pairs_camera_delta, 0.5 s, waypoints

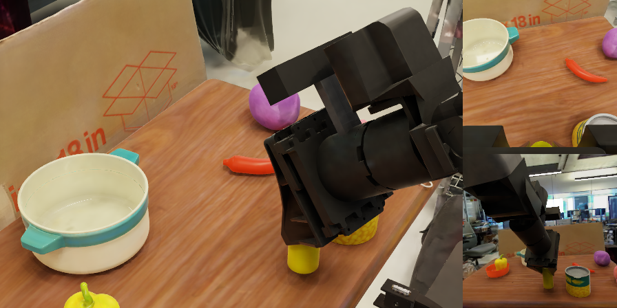R 66 71 672, -52 22 83, 73 -39 56, 26. Camera 494, 0 -82 -58

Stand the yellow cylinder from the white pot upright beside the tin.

position x=-3 y=+4 z=+6 rotation rx=+0.2 ry=-0.1 rz=+0.2 grip=-26
